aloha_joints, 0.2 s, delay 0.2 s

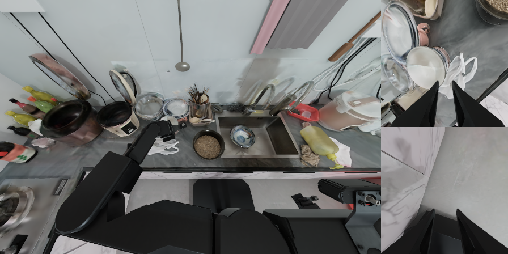R joints 14 20 -30 -33 -48 -5 15, 133 -551 -321, 12 -34 -93, -94 -34 0, 43. L joints 85 -81 -94 99 46 -42 -48, 507 446 187, 39 4 -92, -87 -30 -38, 27. Torso joints 60. Base. Camera 215 315 756, 50 1 -87, 0 -100 -1
[1.480, -1.413, -1.643, 1.724, 0.802, -0.733, -0.833, 0.27, 0.250, 0.343, -0.520, -0.569, -0.845, -0.081, 0.269, 0.43, 0.060, 0.000, 0.000, 0.000]

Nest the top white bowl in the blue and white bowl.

[1.470, -1.408, -1.645, 1.721, 0.801, -0.730, -0.833, 0.28, 0.250, 0.343, -0.520, -0.569, -0.845, -0.081, 0.269, 0.44, 0.060, 0.000, 0.000, 0.000]
